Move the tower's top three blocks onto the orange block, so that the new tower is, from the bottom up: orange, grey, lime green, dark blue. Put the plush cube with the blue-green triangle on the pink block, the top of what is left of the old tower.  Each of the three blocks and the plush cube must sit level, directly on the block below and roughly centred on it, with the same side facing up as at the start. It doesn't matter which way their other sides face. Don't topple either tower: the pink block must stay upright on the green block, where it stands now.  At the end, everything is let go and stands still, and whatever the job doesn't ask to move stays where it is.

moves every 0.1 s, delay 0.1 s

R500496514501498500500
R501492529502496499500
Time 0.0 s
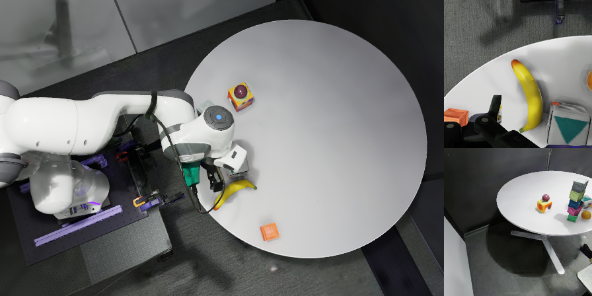C574 R489789307490598481467515593089e386676304

R501488542504493499500
R501485550505490499500
R500482552506488499500
R499485536505491499500
R498485534506490499500
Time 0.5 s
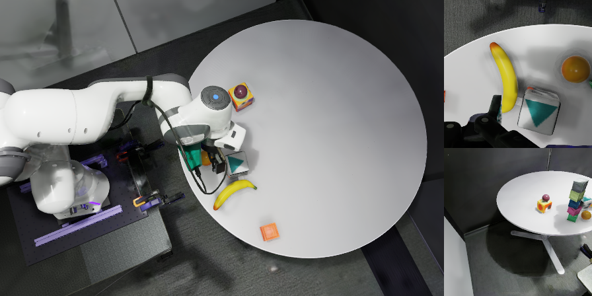C574 R490786323494599484457512589088e386676305

R498485536507488499500
R498485537508488499500
R499484543508486499500
R500485546508485498500
R501486545508486498500
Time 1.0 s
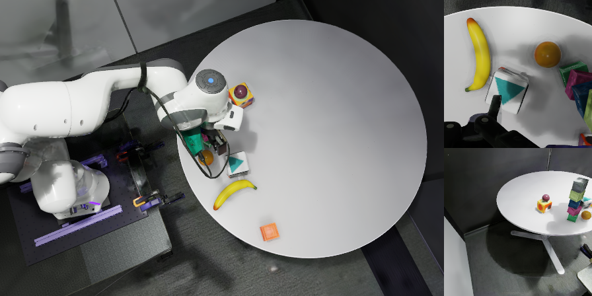C574 R489783336497599490444506583088e384676306

R501488545507487498500
R501491542507489498500
R502493538506491498500
R503495533505492499500
R504496528504493499500
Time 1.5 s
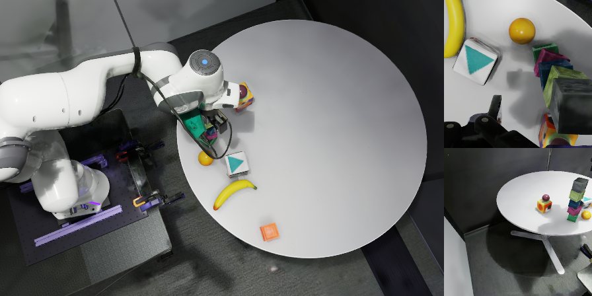C574 R488780351499600496434502575088e384676307

R505498521504495499500
R505502518503497500500
R505505515503498500500
R505506514
R505507514
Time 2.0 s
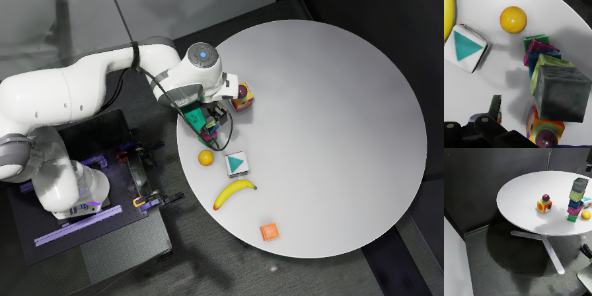C574 R488781356500600498431501573088e385676308

R504506514
R504506514
R504505512
R504503510
R504501508
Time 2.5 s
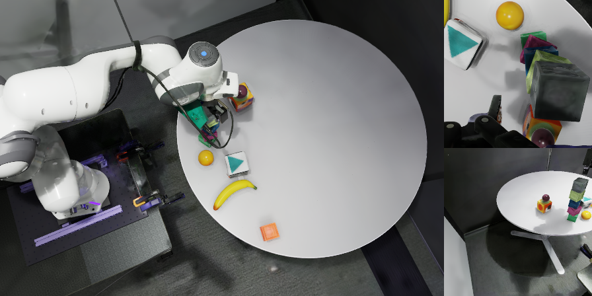C574 R488783358500600498431501572088e387676309

R504499508
R504498507
R503499506
R502500504
R501501502
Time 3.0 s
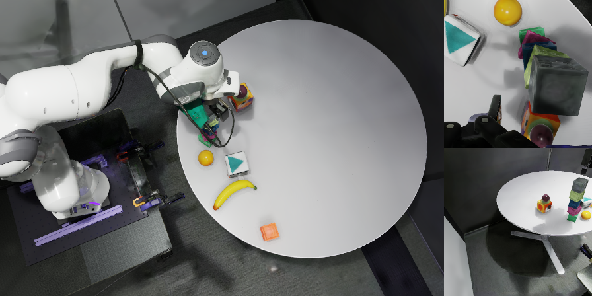C574 R489783360500600500431500572088e388676309

hold
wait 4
R497504503500501500500
R495509507500504500500
R493513510500506500500
R491517511500508500500
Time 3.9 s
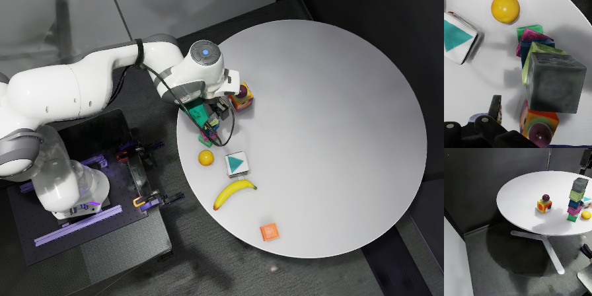C574 R489784362500600500432500573088e389677310

R491527507499506500500
R493535502499505500500
R494536499499503500500
R495534497
R496524497499502500460
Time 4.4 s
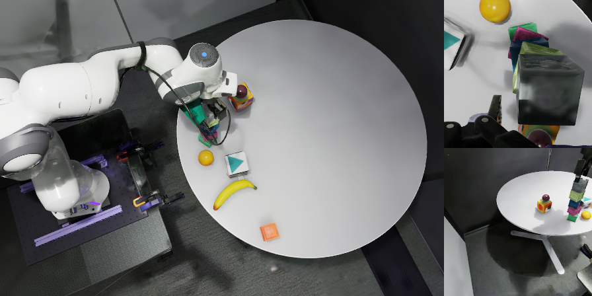C574 R488794364499600500435499576088e392677312

R496516497499502499460
R496508497500502499460
R496504497500502499460
R495502496499502499460
R495502496499502499460
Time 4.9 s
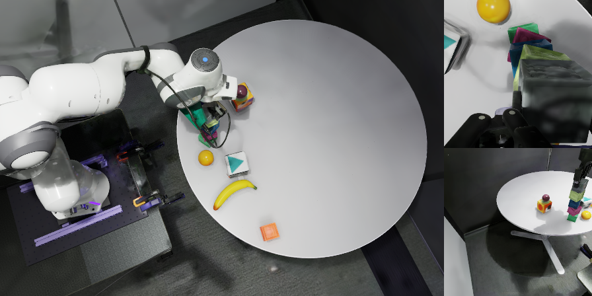C574 R488798364500600501435499576055e395678313

R496490494499502500460
R497478493499502500460
R504475480499502500460
R511474468499503500490
R516482456499504501490
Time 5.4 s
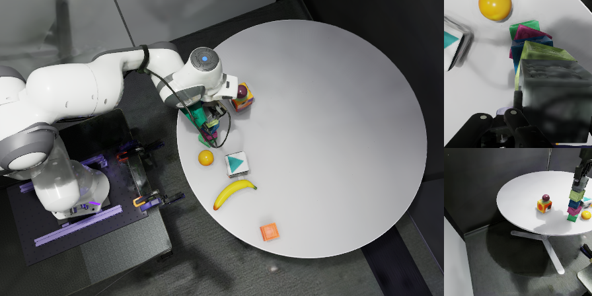C574 R490794363501600501437500577054e394677312

R519490450498503501490
R519497449498503502490
R514499460498501502490
R515502462498501502490
R518506462498502502490
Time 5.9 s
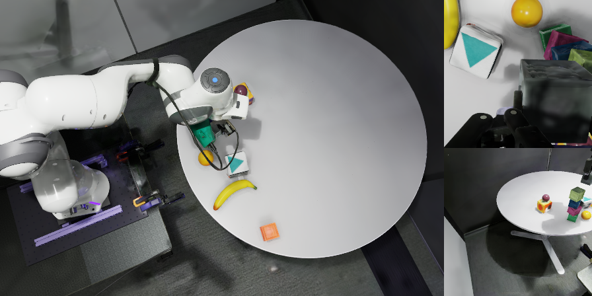C574 R498793347502600502441500581054e394677310

R522509459498503502490
R519508465498502502490
R522510465498502501490
R523511464498503501490
R526512460498503501490
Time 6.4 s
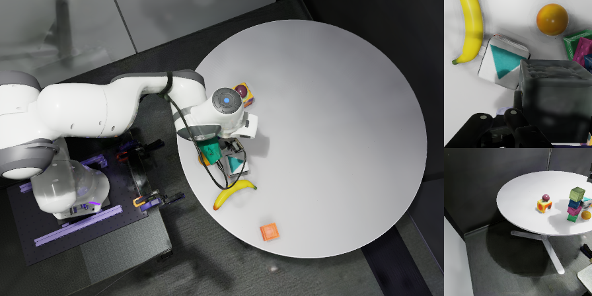C574 R504797335500600501446499584054e399678309

R523510466499502500490
R524512465499503500490
R525513465499504500490
R526515462499504500490
R522512469500503501490
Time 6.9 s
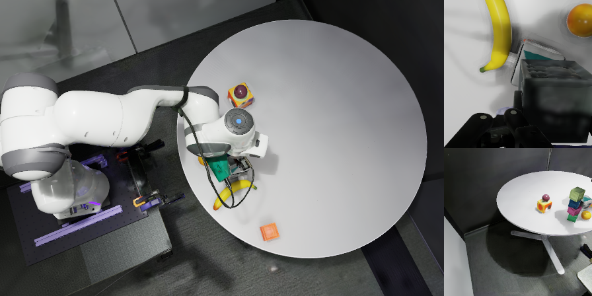C574 R511801322501600500451500587054e406680309

R523513467500503501490
R525514466500504500490
R527516462500505500490
R522513469500503500490
R523515468500503501490
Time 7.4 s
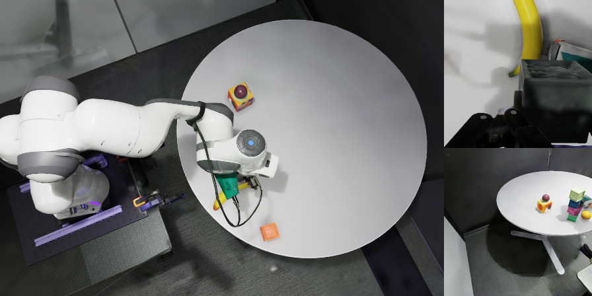C574 R519806310500600500457501590054e414683309

R524516467500504501490
R527517463500504500490
R523515468500503500490
R523516467500503500490
R524517466500503500490
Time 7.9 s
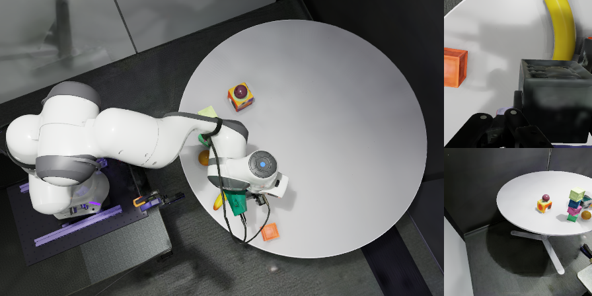C574 R526812299500600499463501593054e422688307

R527519462501504500490
R523516468
R524517467500503501490
R524519466500502501490
R526520463500503501490
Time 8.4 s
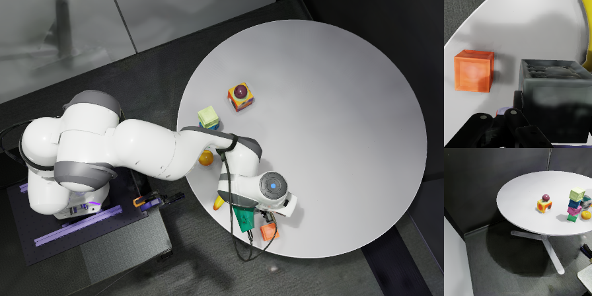C574 R533818287500600500468500595054e430693305

R521517469
R522519468
R521520469500501501490
R521520469
R519519471501501501490
